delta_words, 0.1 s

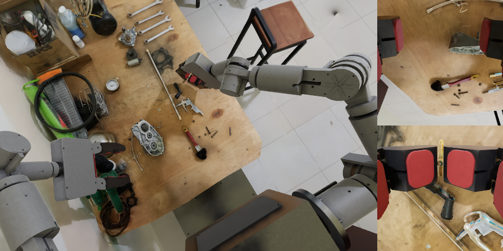R 0 1007 426, -35 90 27, 80 44 -42, 2. L -265 879 1, 33 94 5, -15 0 99, 106. Camera 1056, 1 98 18, 100 -1 0

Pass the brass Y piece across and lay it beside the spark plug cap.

R right 8 down 10 near 4 tipnear 5 cw 10 tipright 1 close 2 L right 4 tipaway 0
